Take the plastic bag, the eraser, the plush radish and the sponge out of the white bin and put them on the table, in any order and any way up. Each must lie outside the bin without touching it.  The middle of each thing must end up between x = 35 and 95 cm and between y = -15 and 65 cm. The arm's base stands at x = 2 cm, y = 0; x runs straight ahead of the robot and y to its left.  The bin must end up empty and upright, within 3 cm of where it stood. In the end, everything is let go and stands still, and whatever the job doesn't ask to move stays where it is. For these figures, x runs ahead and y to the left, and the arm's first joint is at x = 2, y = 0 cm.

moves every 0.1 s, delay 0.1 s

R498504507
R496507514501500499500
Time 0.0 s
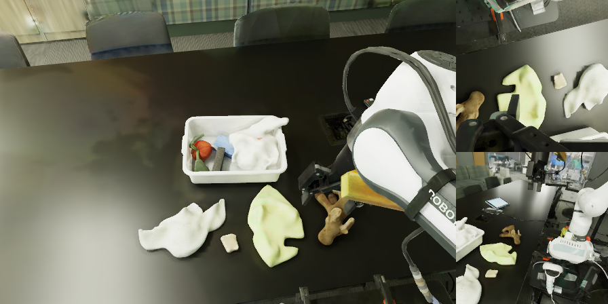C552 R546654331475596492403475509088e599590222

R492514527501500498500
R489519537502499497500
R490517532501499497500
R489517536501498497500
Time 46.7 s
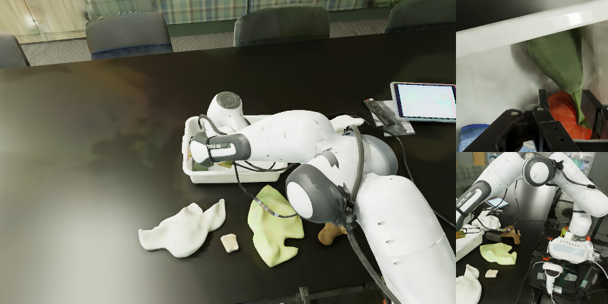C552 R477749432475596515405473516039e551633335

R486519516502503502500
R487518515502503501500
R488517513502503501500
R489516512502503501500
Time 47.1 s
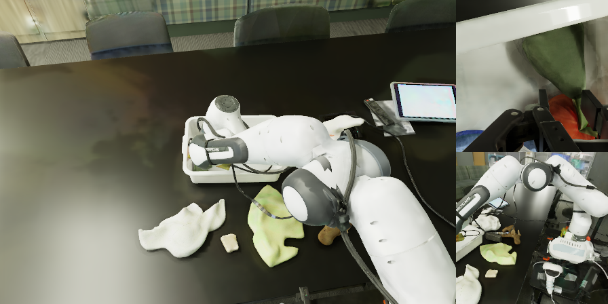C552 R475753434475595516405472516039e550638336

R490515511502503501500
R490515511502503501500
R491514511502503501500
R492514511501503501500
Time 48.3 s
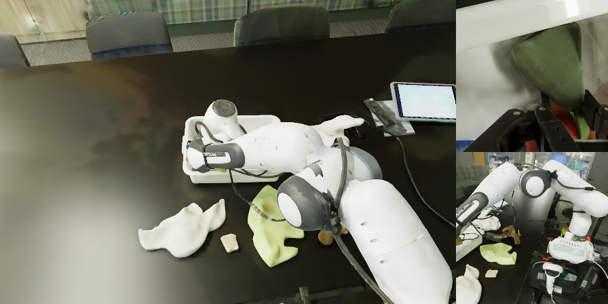C552 R473758435474595517406471518027e548644337

R497503507501501500473
R498502505501501500478
R500502503500500500478
R501502501500500500478
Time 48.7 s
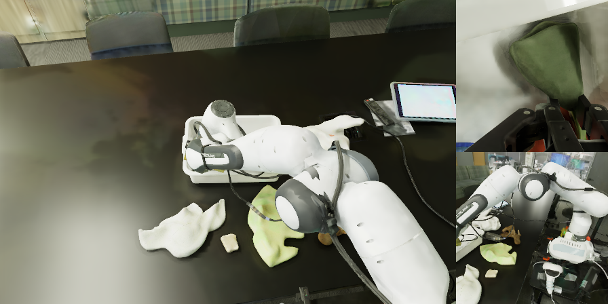C552 R472758437474595518406470519022e548647337

R502502500
R502502499
R502502499
R502502499
R502502499
R503502498
R503502498
R503502498
R503502498
R503502498
R503502498
R503502498
R503494498
R504485498
R506469498
R507452498
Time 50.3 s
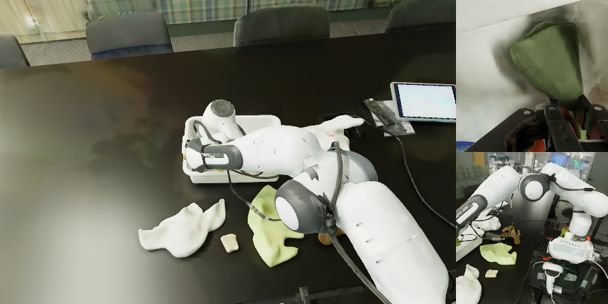C552 R471758438473595518407470519022e548646337

R506432494
R504418489
R491418476
R478425464
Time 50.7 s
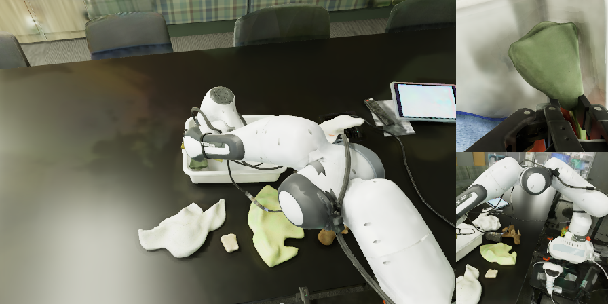C552 R470740440472594519407469519022e548638335

R469447457
R465467456
R467482459
R481490471
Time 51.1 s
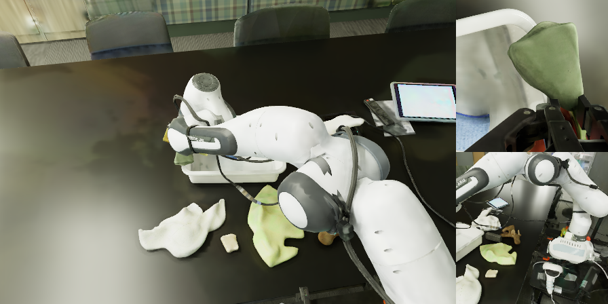C552 R457729429472594518407469518022e545629330

R482493475
R480494477
R473495475
R478495479
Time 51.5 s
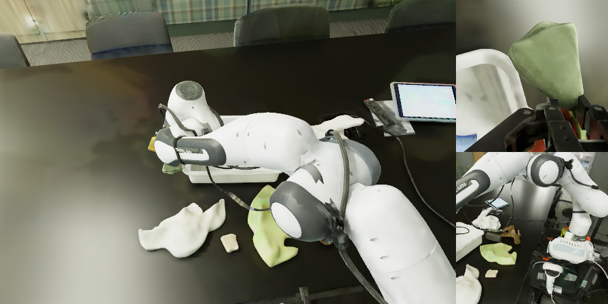C552 R449729422473595517406470519022e541629327

R476503481
R475510484
R471516484
R477512490
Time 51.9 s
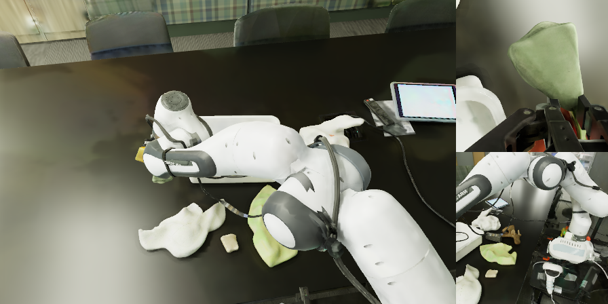C552 R442734415474595516406471519022e537632324

R479518493
R481523497
R483523500
R485526502503500501490
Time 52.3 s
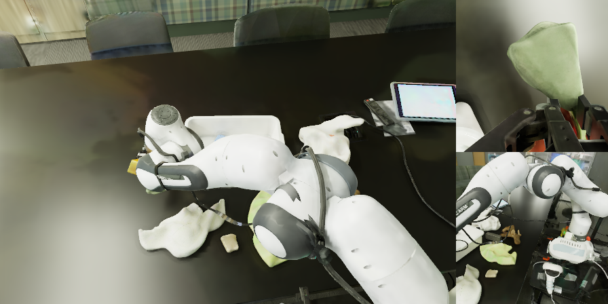C552 R437741410475596515406473519022e534638324

R486525504503500502490
R488516506503500502490
R490513507504500502490
R491510508504500502490
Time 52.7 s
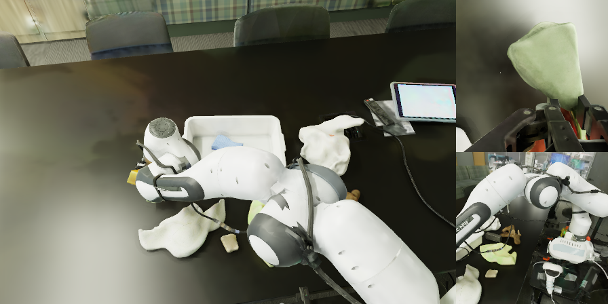C552 R435752409476596515405474519022e532647324

R492505508503501502490
R492504507503501503490
R493502508503500503490
R493501507503500502490
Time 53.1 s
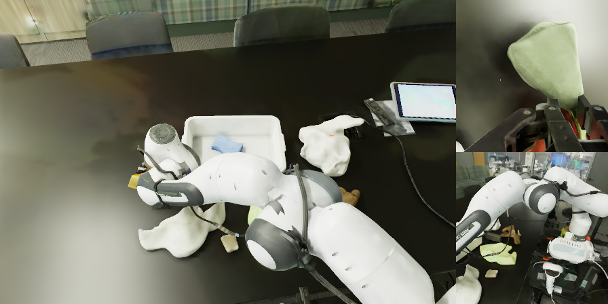C552 R435757409476596515405473519022e531651324

R493500507503500502490
R494500507503500502490
R494499506503500502490
R495500505502500502490
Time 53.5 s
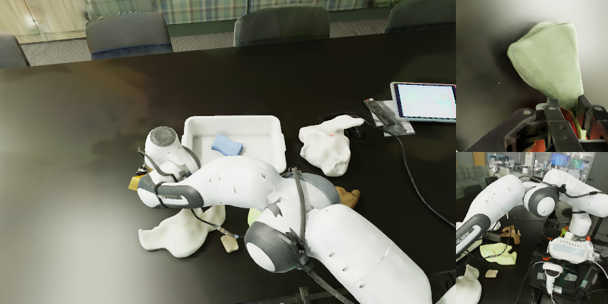C552 R434759410476596516406473519022e531654324

R496502505
R496502504
R497502503
R498502502502500501528
